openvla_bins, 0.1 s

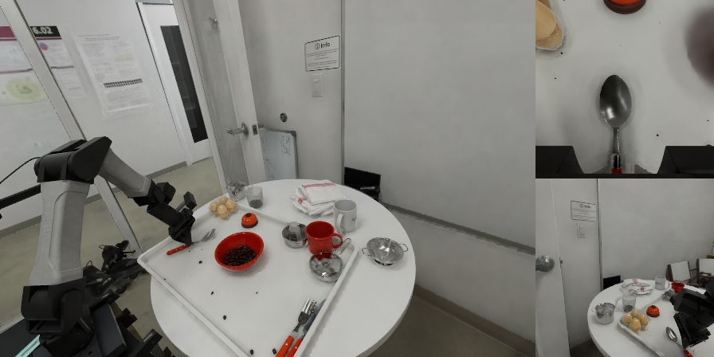R -301 237 861, 59 60 53, 42 33 -85, 25. Camera 575, -15 -89 -44

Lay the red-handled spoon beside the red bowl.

128 128 128 127 128 128 84
